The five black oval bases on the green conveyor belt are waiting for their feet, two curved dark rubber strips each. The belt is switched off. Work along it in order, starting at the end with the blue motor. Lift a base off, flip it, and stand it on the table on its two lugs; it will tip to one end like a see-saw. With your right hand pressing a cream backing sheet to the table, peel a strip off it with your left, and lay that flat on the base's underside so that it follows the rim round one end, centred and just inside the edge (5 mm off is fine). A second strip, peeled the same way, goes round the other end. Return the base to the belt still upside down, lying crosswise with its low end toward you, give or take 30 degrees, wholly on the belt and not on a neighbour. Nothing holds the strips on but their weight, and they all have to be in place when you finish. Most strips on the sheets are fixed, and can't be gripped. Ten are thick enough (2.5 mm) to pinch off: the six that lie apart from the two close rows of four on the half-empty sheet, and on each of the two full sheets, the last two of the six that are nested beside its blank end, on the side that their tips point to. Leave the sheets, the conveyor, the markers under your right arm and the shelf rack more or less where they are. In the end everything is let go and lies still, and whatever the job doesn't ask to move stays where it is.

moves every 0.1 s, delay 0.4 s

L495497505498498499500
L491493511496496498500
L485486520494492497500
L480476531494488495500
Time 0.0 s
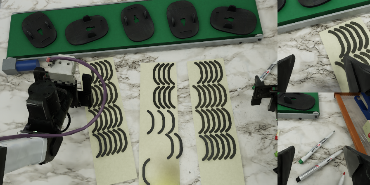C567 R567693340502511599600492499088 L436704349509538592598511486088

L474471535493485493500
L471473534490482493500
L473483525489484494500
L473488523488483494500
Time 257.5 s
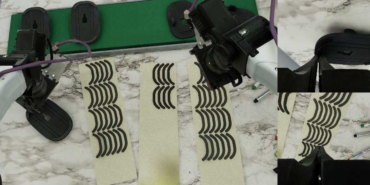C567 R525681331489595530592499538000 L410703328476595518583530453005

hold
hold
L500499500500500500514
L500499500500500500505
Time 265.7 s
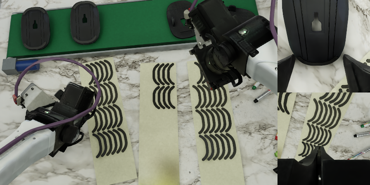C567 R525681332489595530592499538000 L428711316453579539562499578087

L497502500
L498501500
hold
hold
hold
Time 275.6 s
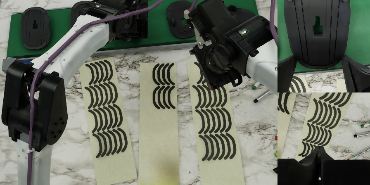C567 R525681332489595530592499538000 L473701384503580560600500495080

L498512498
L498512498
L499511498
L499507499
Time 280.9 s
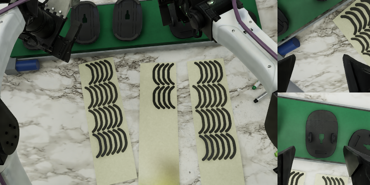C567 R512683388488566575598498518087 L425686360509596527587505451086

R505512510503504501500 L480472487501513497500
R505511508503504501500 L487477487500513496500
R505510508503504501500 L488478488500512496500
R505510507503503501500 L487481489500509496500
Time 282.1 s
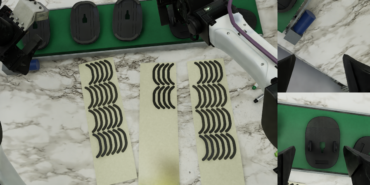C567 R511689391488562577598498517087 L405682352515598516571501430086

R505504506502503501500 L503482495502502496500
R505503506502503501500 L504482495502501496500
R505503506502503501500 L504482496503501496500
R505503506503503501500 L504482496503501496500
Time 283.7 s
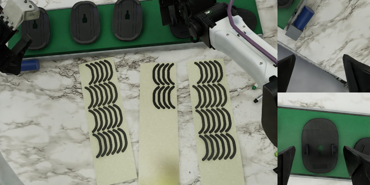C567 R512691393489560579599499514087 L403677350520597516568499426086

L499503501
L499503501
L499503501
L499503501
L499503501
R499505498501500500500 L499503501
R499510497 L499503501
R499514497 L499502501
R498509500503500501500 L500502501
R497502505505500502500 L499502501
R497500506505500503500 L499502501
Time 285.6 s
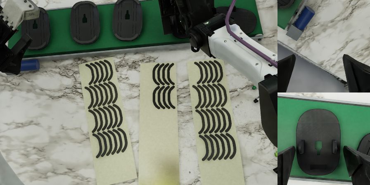C567 R513700391490561579599499514087 L403676350520597517568499426086

R498496503
R498497503
R498497502
R498496503
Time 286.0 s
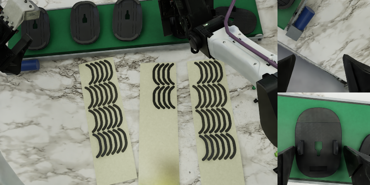C567 R513701391490561579599499514087 L403677350520597516568499426086

R499497503
R500497502
R500498501
hold
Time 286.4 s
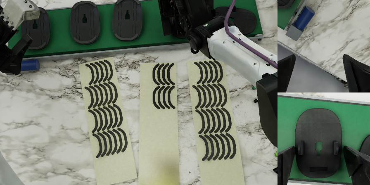C567 R513701391489560579599499514087 L403677350520597516568499426086

hold
hold
R500499500500500500464
R500499500500500500464
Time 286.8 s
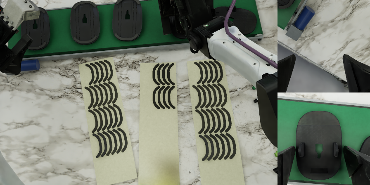C567 R512701392489559580599499514087 L403677350520597516568499426086

R500499500500500500473
R500500499499500500487
R500491499499500500487 L505500501502500499500
R500482499499500500487 L509500503505500498500
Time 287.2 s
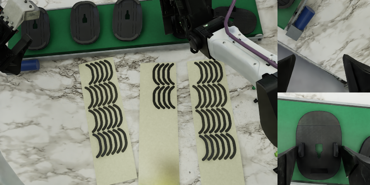C567 R512700392489559580599499514071 L403677350520597516568499426086

R500467499 L514500504509500497500
R500452499 L518496504513500495500
R499451500 L518486506515500495500
R496442496499501507490 L522480511520500494500
R495437489495501513490 L525481514523500492500
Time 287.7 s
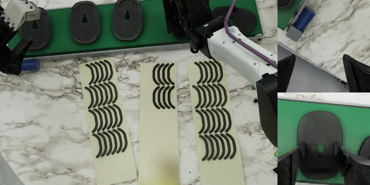C567 R513700392490559580599499514064 L403679350520597516568498426086

R495442489495501513490 L522486511519500492500
R490440484493501518490 L525486514521500491500
R488443480491502522490 L527484519525500490500
R487447475488503525490 L532486517528500489500
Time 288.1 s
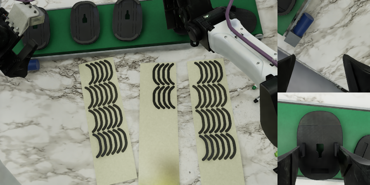C567 R512695392490562577599499513064 L406680350522595524568503427086

R487448474486503527490 L536482519530500488500
R487450472485504528490 L536478523533501488500
R486451472485504528490 L536477525534502488500
R485453471484504528490 L537478524533505487500
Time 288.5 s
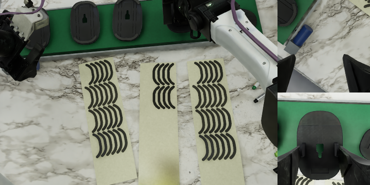C567 R509688388484568571599513511064 L412682351527589537569509428086

R484453471484504528490 L539476523533506487500
R483452471484504528490 L541474521532510487500
R483452471483504527490 L543472518532512488500
R483451470483504527490 L543471515530515488500
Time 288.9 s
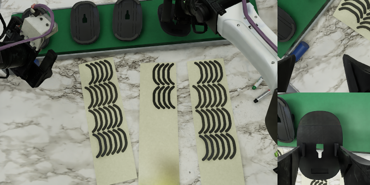C567 R506685382473574561594533501064 L421683352534576555570518431086

R483451470482504527490 L543470511529517489500
R484452470482504526490 L543470507528520490500
R485453469481504526490 L543471503527522491500
R485455468480504525490 L542471499526523492500
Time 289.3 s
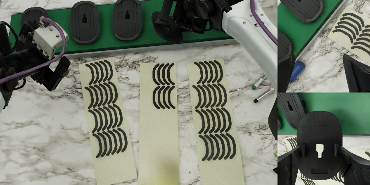C567 R502683376461578549585551488064 L432684354545559567568526431086

R486458466478504524490 L540472496525524493500
R486462465477503523490 L539475493524525493500
R486464464476503523490 L538478491523525494500
R486464463475503523490 L538482489523525493500
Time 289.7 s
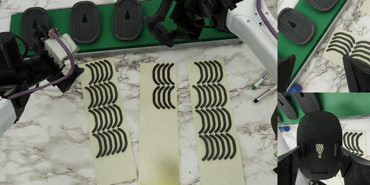C567 R498679370448576539572563473064 L442683355560543568560532427086

R485462463475503523490 L537486488523524493500
R484458466477502523490 L536487487523522493500
R483456468479502523490 L535484487523520492500
R485457473483501520490 L533480490521516493500
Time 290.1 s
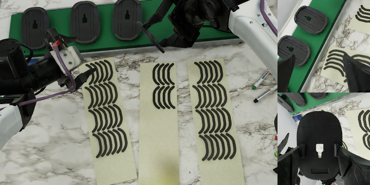C567 R494676363437573527559567455064 L451679353575527561548541423086

R488459477487500518490 L529478492517512494500
R490460481491499515490 L524478494514509495500
R491462483493498513490 L519481494511506496500
R493463484495498512490 L515487495507504497500
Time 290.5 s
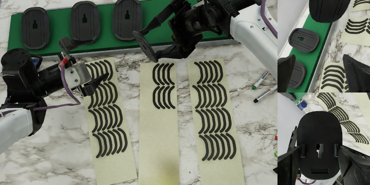C567 R491675356428568514546562436064 L461680350586513549537551422086

R493464484496497511490 L513491496504503498500
R494466484497497510490 L511493497502502498500
R494466484498497509490 L510493499
R494467484498497509490 L509493500
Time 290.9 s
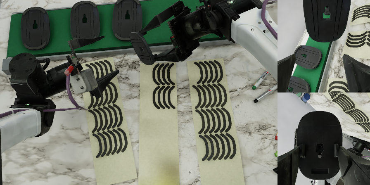C567 R489674354423563510538558428065 L467676349590504543533559426086

R495468484499497508490 L507493501
R495468485500496508490 L504493502
R495468486500496508490 L501493503
R495468486501496507490 L500493503
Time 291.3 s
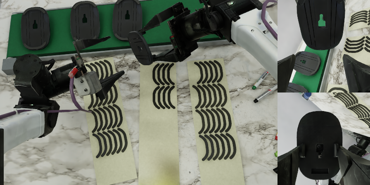C567 R489673353421561508536556425065 L471674348592502540531560426086

R495469486501496507490 L501493502
R496471487501496506490 L501493502
R497479490501497505490 L501493502
R499492495499498502490 L500494502
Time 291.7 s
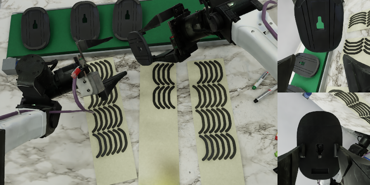C567 R488672353420560508534555424065 L472675348592503540531560426086

R500503499 L500494501
R500508502 L500495501
R501508502 L500497500
R501508502
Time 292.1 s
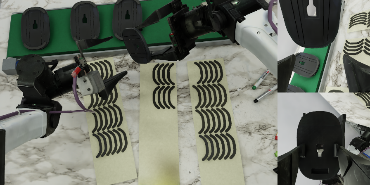C567 R487663350417555507533560427065 L472674348591502541532559426086

R500508502
R500507503
R500507503
R500506504
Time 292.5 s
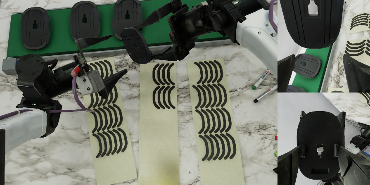C567 R487663349416554506533559427065 L472673348591501541532560426086

R500504504
R500501503
R500499502
R501498502
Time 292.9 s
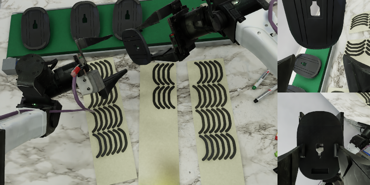C567 R487664349417555505534558426065 L472673348591501541532560426086

R501498502
R501498501
hold
hold
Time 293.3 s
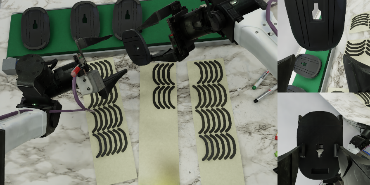C567 R487665349417555504534557425065 L472673348591501541532560427086

hold
L502502502
L504503504
L505503506
L506505507499500500500
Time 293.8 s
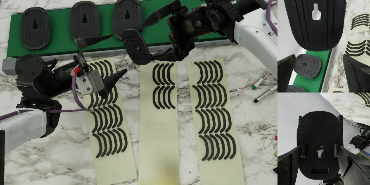C567 R487665349417555505534557425065 L472673348591501541532560427086

L505508508
L505512509496499500500
L506513509496499499500
L506513509496499499500
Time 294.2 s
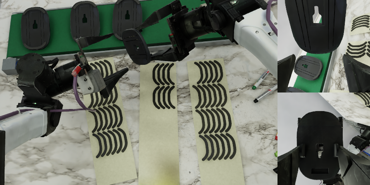C567 R487665350417555505534557425065 L473671349592500540532561427086

L507511508496499499500
L508509508496499499500
L506507506497499499500
L506507505497499500500
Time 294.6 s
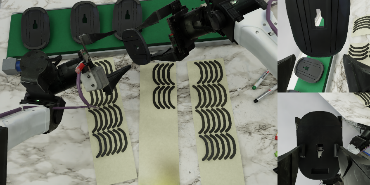C567 R487665350417555505534557425065 L475672350592500540532561427086

L504508504496499500500
L505507503496499500500
L505507502496499500500
L505506502496499500500
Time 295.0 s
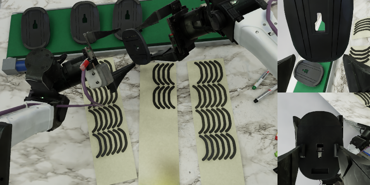C567 R487665350417555505534557425065 L477671351592499540532561427086

L504505502496499500500
L502504502496499500500
L502503502497499500500
L501503502497499500500
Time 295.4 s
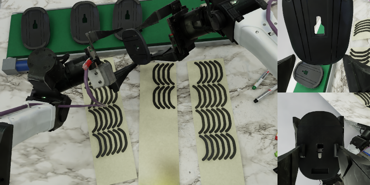C567 R487665350417556505534557425065 L479671351592499540532560427086

L501503502
L500503502
L500503502
L500503502
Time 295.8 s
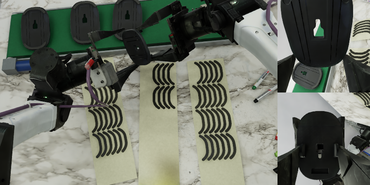C567 R487665349417556505534557425065 L480671351592500540532560427086

L500503502
L500503501
L500503500
L500503500
L500502499
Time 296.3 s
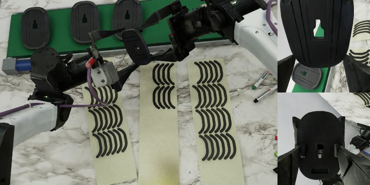C567 R487665349417556505534557425065 L480671352591500541533559426086

L500502499
hold
hold
hold
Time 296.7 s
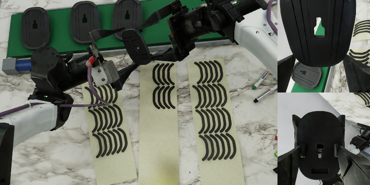C567 R487665349417555505534558426065 L480672352591501541533558426086

hold
L500501499500501500474
L500501500500500500474
L500500500500500500480
L500500500500500500481
L500500500500500500481
L500500500500500500481
R500501500500500500524
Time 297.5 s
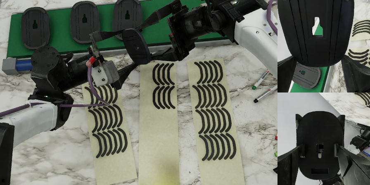C567 R487664350417555505534558426065 L480672352591501541533558425080

R500501500500500500524
R500501500500500500521
hold
R503501503 L497500500
R507502506 L494500500
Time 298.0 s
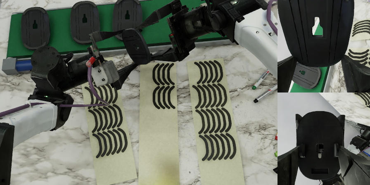C567 R487664350417555505534558426076 L480672352591501541533558425080

R514503510 L490499496
R521504514 L486497493
R524507514503498500500 L481497488498500500490
R523509511507495499500 L478497484497500501490
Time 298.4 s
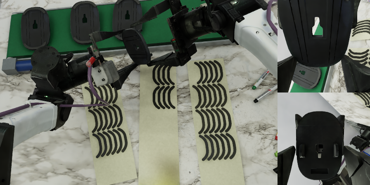C567 R487665349417555505534558426087 L480672352591501541533558425080

R511512500513491498500 L479498480493500502490
R501513490516487496500 L480501479489500503490
R495514484519485495500 L482507480484499504490
R493514480522485495500 L483513481480499505490
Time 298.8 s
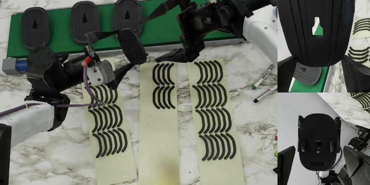C567 R493665352417555508534560428087 L477672351591501542534557425080

R491512478524485494500 L484518482478498505490
R490508479527485494500 L485517483477497506490
R490505484529485495500 L485512485478496506490
R491507487530485495500 L485508486479495506490
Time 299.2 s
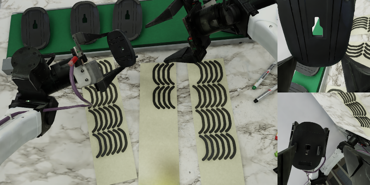C567 R495668351418557507542568440087 L471669347590506544535552422080

R492509487529486494500 L483508487480493506490
R492511487528486493500 L482511486479491506490
R491511487528486493500 L482512485480490506490
R491509488528485493500 L482510486480490506490
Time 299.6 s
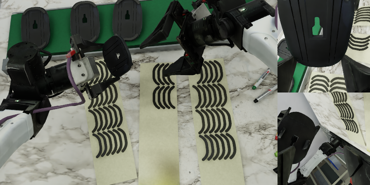C567 R493670343420559507553576463087 L468673343588520543535535413080

R492509488528485493500 L482508487481489506490
R492510489528485493500 L481506488481489505490
R492510488528485493500 L481506486481488505490
R492510489528485493500 L482505485481487504490
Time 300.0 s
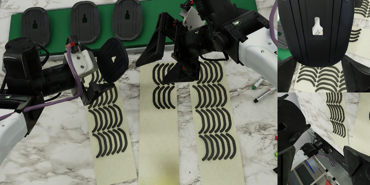C567 R491672336422562509561578490087 L465675339583534544540520410080

R491510489528485493500 L483505485482486504490
R492509490528485493500 L484504485482485504490
R492509490528485493500 L484503486483485504490
R491509491528485493500 L485502486483485504490
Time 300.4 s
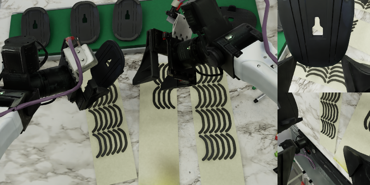C567 R489675330425565511566573517087 L460678336576547545548507412080

R491509491527485493500 L486502486484484504490
R491509491527485493500 L486502486485484504490
R491509491527485492500 L486502486486483504490
R491509491527485492500 L486501486487483504490
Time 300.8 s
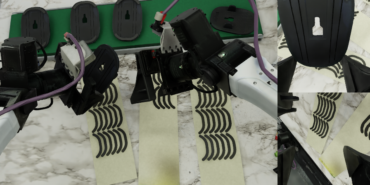C567 R487677324427567513565562544087 L456681333567558546559495420080

R491508492527484492500 L486501487487483504490
R491508492526484492500 L487501487488483504490
R492508492526485492500 L487501487489482504490
R491508492526485492500 L487501487489482504490
